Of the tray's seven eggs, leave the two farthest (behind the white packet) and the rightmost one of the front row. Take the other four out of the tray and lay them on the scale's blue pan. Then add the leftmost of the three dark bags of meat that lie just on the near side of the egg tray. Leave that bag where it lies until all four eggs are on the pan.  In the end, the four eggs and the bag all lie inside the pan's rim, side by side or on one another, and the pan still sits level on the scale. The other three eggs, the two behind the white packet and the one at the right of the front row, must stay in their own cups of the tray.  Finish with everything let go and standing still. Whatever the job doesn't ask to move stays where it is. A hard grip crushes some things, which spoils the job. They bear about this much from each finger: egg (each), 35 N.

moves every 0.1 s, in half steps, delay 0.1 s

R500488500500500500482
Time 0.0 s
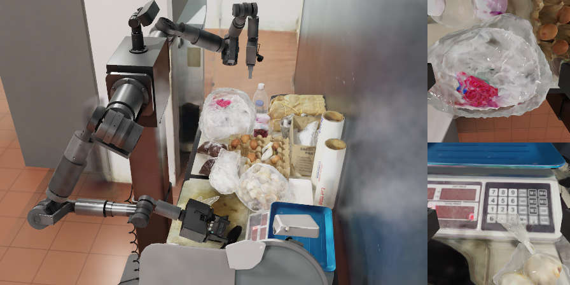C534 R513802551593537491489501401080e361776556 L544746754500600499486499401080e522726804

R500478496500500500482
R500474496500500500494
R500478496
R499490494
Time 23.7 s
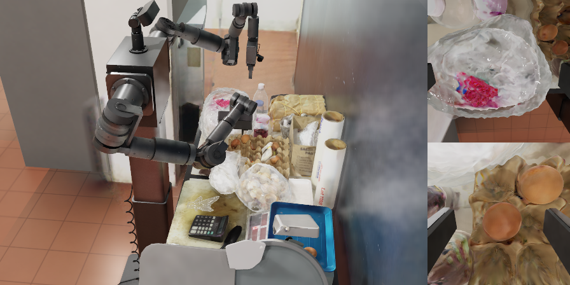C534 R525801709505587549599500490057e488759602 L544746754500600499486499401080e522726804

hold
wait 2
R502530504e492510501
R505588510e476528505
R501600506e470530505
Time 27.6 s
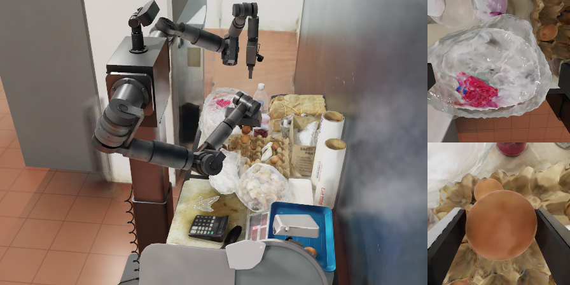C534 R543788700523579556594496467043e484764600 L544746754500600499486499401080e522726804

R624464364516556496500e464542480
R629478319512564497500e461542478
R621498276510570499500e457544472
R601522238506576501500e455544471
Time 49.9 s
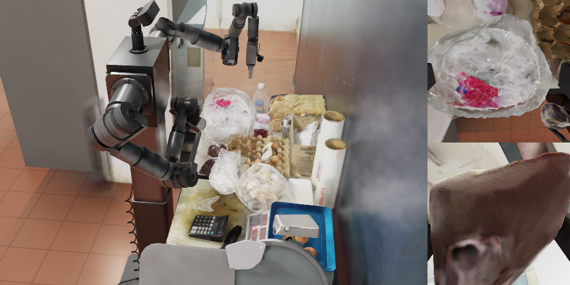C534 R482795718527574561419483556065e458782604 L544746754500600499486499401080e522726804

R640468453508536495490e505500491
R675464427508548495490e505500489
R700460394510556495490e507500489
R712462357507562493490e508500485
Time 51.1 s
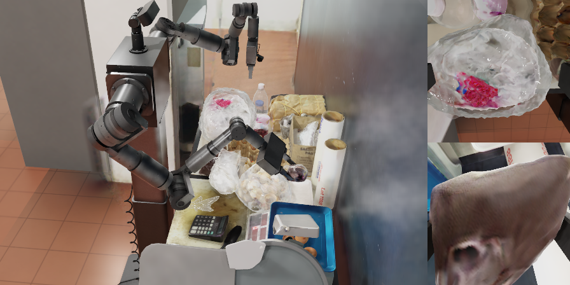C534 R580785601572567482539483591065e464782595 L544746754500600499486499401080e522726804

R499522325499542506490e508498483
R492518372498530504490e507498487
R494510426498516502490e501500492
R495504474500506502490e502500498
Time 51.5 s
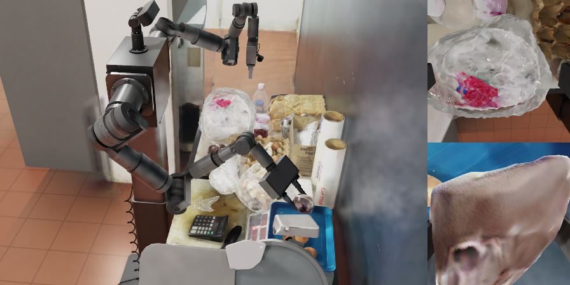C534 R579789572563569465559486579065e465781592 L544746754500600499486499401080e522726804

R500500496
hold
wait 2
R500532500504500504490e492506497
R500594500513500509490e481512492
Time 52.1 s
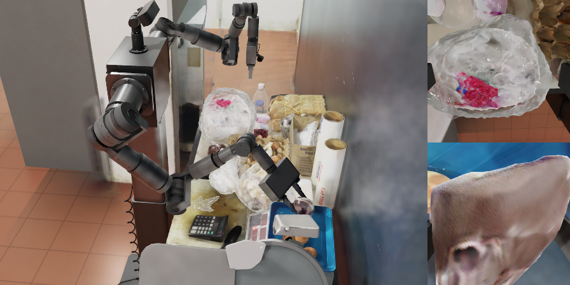C534 R580791572563570466559485579065e465782591 L544746754500600499486499401080e522726804

R496606500515500510490e479514490
R494558497507500507490e489508493
R498512496
hold
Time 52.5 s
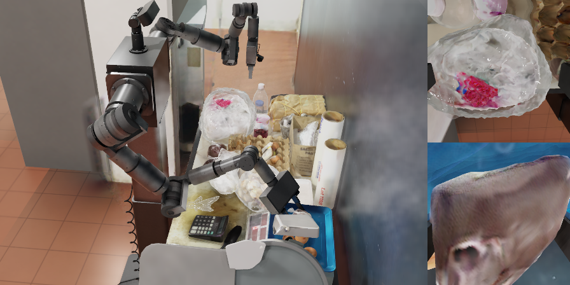C534 R579805571559575471560483578065e462783590 L544746754500600499486499401080e522726804

hold
hold
R500498500500502500516
R498496502500502500516
R493488507500500500509e505506467
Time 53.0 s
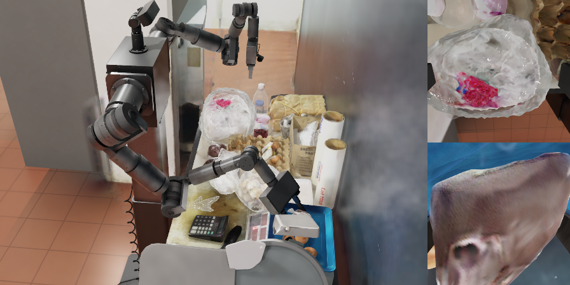C534 R579805571559575470561483578081e463784589 L544746754500600499486499401080e522726804

R485482508e503510457
R491486495
R492486499
R487482505
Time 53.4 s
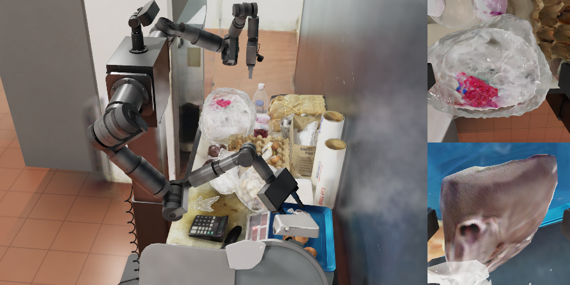C534 R576802572559575470561483577081e463785585 L544746754500600499486499401080e522726804

R485478510e504502479
R483478510e505504473
R486476501
R488482503
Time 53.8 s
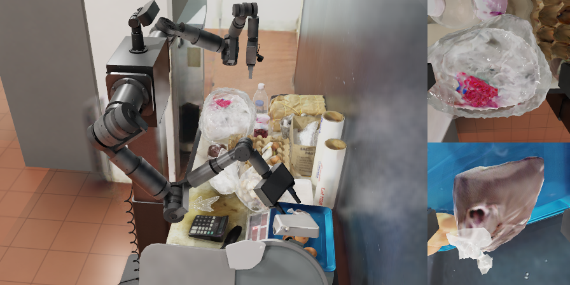C534 R573797575559575470561483578081e464785583 L544746754500600499486499401080e522726804

R490480505
R490476503e511496487
R490472505e512496483
R494470501
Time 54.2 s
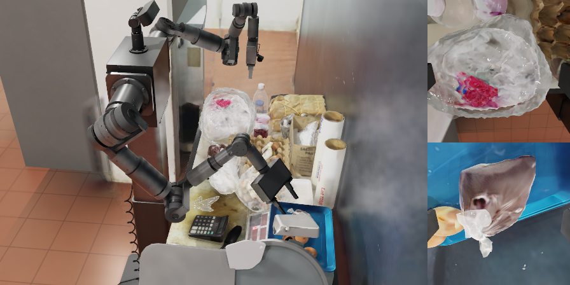C534 R570792576559575470561483578081e465784582 L544746754500600499486499401080e522726804

R492472503
R492472505
R492472505
R494478503e512494485
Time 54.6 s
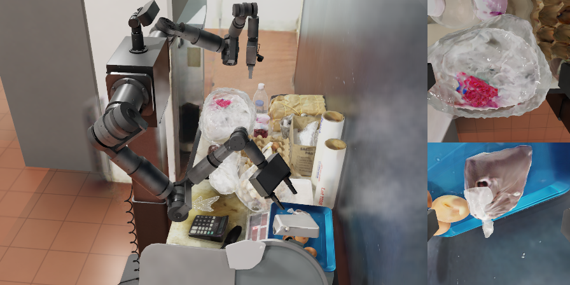C534 R569787576559575470561483577081e467783581 L544746754500600499486499401080e522726804

R498490502e508498483
R502496496
hold
hold
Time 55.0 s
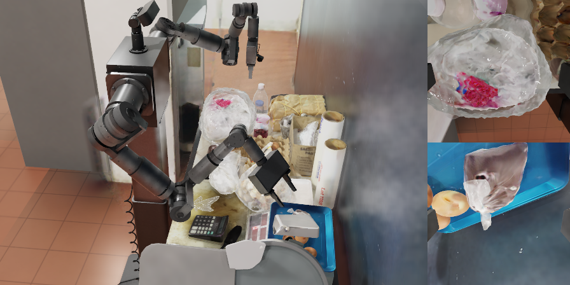C534 R568785577559575470561483578081e469782580 L544746754500600499486499401080e522726804

hold
hold
hold
hold
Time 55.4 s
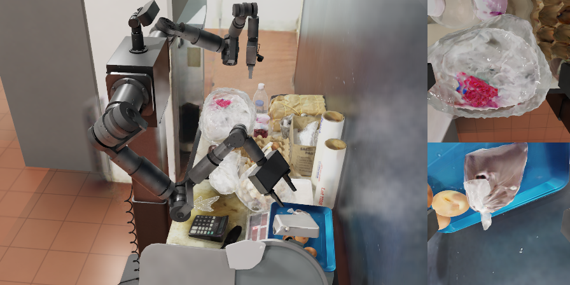C534 R568785577559575470561483578081e469782580 L544746754500600499486499401080e522726804

hold
hold
hold
hold
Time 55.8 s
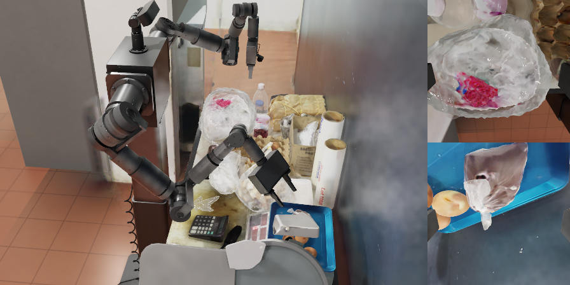C534 R568785577559575470561483578081e469782580 L544746754500600499486499401080e522726804

hold
hold
hold
hold
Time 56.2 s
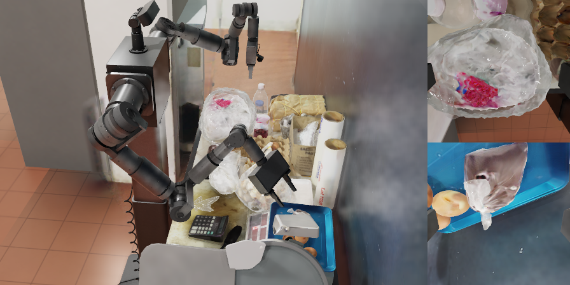C534 R568785577559575470561483578081e469782580 L544746754500600499486499401080e522726804

done
